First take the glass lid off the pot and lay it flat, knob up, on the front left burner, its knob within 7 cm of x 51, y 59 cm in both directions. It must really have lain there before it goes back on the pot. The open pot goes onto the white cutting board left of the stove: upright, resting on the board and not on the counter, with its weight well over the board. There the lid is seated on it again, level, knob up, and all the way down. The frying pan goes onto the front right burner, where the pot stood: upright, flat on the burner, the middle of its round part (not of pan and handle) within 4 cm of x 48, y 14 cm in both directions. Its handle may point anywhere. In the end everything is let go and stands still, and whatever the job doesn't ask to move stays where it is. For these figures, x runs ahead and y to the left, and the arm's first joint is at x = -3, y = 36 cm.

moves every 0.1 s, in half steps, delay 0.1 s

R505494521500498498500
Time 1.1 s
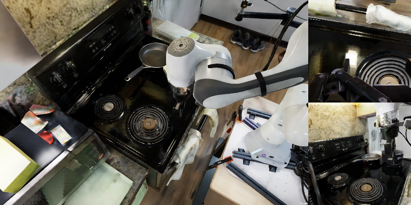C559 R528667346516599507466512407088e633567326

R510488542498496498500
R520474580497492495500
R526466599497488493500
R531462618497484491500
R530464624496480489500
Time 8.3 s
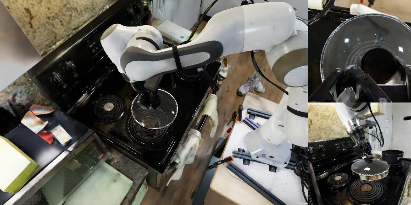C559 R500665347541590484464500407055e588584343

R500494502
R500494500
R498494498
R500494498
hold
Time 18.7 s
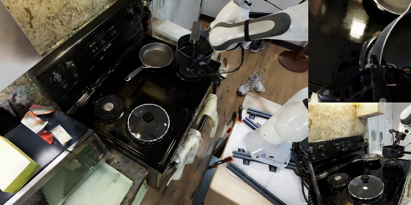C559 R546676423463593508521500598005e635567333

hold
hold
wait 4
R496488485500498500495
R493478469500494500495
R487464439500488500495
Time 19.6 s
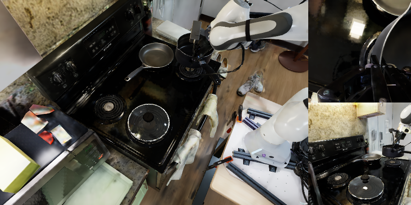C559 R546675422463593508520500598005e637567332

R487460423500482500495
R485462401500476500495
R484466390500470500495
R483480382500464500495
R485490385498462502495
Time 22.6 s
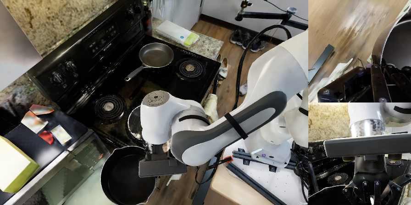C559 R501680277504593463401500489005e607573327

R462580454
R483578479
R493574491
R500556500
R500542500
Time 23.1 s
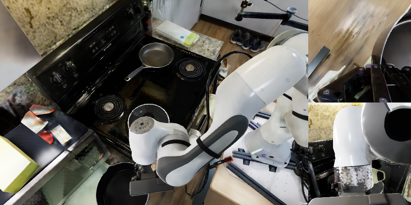C559 R495700269505593463401500486005e591581326

R500526498
R500522498
R500516498
R500508498
R504504499
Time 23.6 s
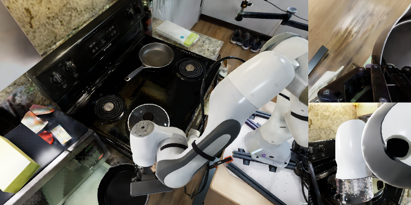C559 R494705269505593463401500486005e588583326

R504504499
R504504499
R504504499
R502504498
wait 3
R500502500500498500530
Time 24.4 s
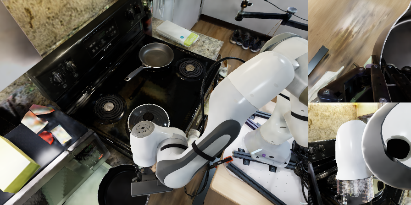C559 R495706269505593463401500486005e588583325

R500500500500498500530
R499480508500500500529
R499464518502500500520
R499430532502500500513
R498410538502500498505
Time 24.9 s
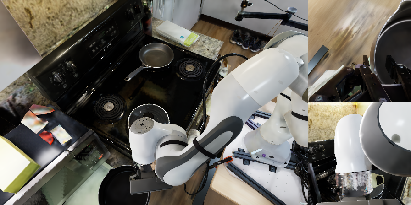C559 R494700271505593463401499485034e590581326

R497406544502500498508
R497414546502500498506
R498436570504502501512
R498446595506502501508
R498466621506502501513
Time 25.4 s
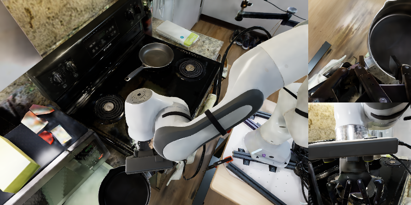C559 R492677288504593464401499487051e601575329

R499478625504502499507
R499488631504502499512
R499488631504502501507
R499486629506502501513
R501488630504502501508
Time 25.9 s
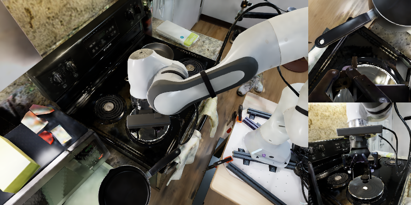C559 R491672318503594467401500490066e604574334

R499488615504500499512
R499492601502500498505
R498496568502500498506
R499498550
R501500522
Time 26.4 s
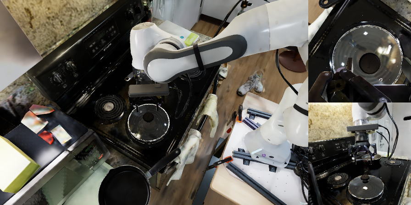C559 R491670342503595468400500491080e603574339

R501502508
R502504502
R501504504
R501504504
hold
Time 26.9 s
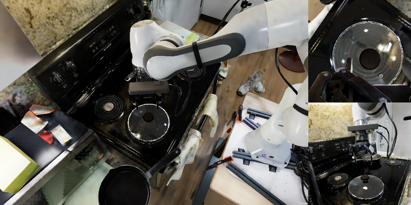C559 R491670344503595469400500490080e603575340

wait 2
R502520500
R502540500
R502572502
R500588502
R500584500500500502494
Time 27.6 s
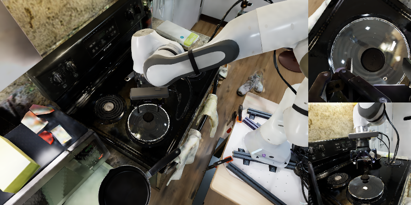C559 R492682345504595469400501491080e600576341

R498570498500500502494
R498546498500500502495
R498538500
R498518500
R498504498
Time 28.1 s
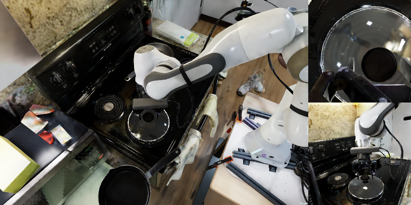C559 R492695345503595469400500491074e596579342

R498496498
hold
hold
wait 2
R500500500500500500460
R500500500500500500460
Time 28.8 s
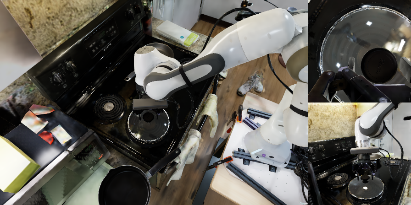C559 R492695345503595469400500491073e595579342

R500500500500500500460
R500500500500500500460
R502500500500500498460
R502500500500500498460
R502500500500500498460
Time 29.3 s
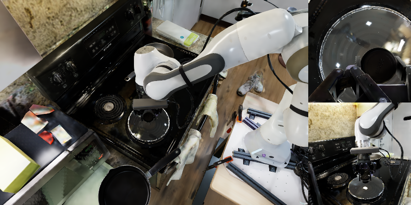C559 R491695344503595469400500491055e595579342

hold
hold
hold
hold
R502480502
R502458502
